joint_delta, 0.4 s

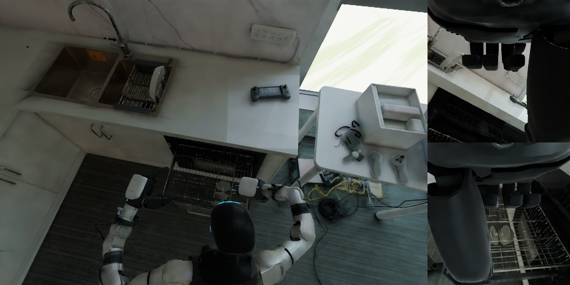R joints -71 -76 36 25 -45 -66 16, 287 -144 -81, 7 -4 -100, -22 -98 3, 95, tips -7 -54 199, -6 -168 207, 2 -81 117, 27 -85 123, 49 -87 125. L joints 1 67 15 6 -18 -44 2, 310 204 138, 37 -85 -37, -82 -11 -56, 105, tips -30 -38 209, -28 -161 211, -24 -74 121, -47 -80 116, -69 -87 113. Camera 65 21 996, 43 0 -90, -4 -100 -1

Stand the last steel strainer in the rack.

R497497494509505495497509t500499500i500501500
